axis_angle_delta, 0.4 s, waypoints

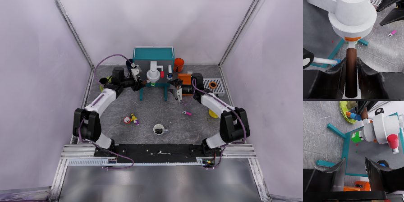R 364 -76 202, 23 94 -26, 56 9 83, 45. L 385 93 209, 45 -83 -34, -88 -47 0, 22. Camera -171 29 951, 50 1 -87, 0 -100 -1

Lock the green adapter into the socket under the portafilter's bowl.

right position: 0.0 0.0 -0.1; rotation: -0.26 0.96 0.01 0.2; gripper: 4.5
left position: -0.1 -0.2 0.6; rotation: 0.79 0.36 -0.49 0.7; gripper: 0.0
